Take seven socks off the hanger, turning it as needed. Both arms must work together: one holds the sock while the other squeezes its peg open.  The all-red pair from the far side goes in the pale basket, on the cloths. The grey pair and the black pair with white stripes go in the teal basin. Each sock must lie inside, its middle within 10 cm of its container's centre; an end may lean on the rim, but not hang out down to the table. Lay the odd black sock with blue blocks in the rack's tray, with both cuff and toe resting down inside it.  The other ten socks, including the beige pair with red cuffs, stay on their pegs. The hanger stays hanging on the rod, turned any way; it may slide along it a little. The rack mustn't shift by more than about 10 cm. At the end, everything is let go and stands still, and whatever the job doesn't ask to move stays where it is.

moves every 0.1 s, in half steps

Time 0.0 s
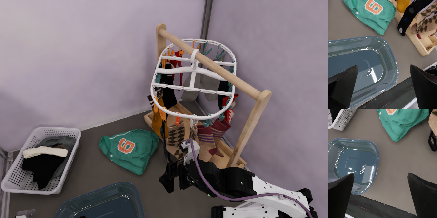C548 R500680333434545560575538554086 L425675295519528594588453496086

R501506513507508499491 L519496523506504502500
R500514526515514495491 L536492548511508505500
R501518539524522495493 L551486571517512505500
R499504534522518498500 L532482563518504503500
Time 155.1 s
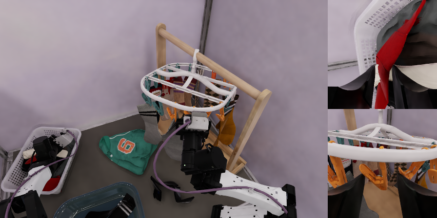C548 R520637366510480597599499490050 L352724389465548581559578480026

L519480454
L527474431504496495500
L532452418509490495500
L522424438517476490506
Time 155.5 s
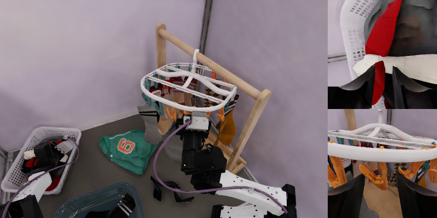C548 R520637366510480597599499490050 L356726380466553578562575477027

L510418454520464484506
L500430463520454478508
L494452456513448473500
L491450455512446470506
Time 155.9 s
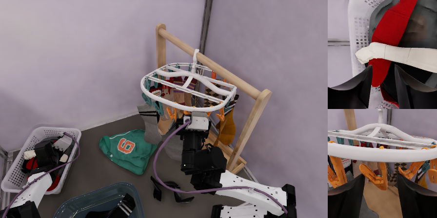C548 R520637366510480597599499490050 L357721376457553573572569493035

L490440457514444471500
L493434456516444472507
L495436455515444474500
L497448451513444473507
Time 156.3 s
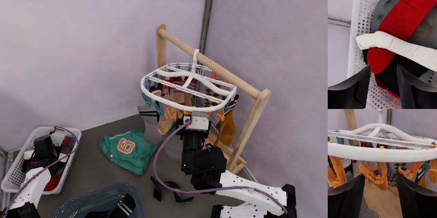C548 R520637366510480597599499490050 L356717373447556564579559514043

L497460451513444473500
L494474452512444472507
L496486453510444472505
L495498455510444472507
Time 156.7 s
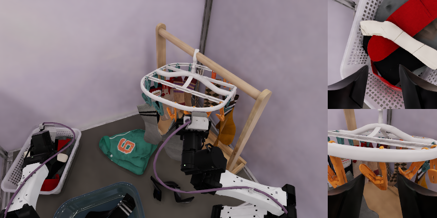C548 R520637366510480597599499490050 L356712369441560554581547536050

L496512457506444470500
L495528455503444471507
L495532455500444470505
L492530451502444470508
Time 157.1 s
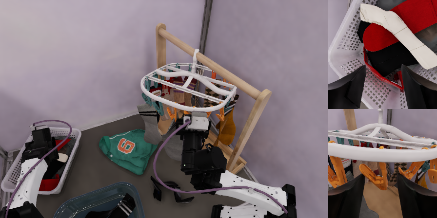C548 R520637366510480597599499490050 L357714366439567543576534555058

L490522450502442470505
L489520448503442473507
L486520446501440472500
L485524444501440472507
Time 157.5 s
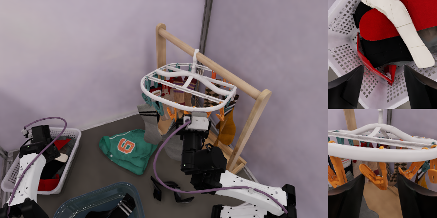C548 R520637366510480597599499490050 L358716364441574532565521573066

L485524444499440471505
L487524443499442471507
L490524446500444470505
L496524448501446468507
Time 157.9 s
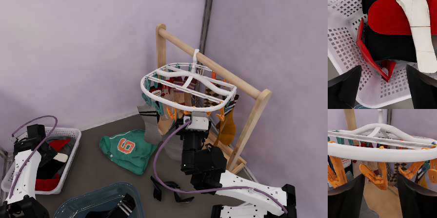C548 R520637366510480597599499490050 L356718360444581519547511588074

L497524449501446468505
L501520457497460475500
L503520458497462477505
L504518458497462477505
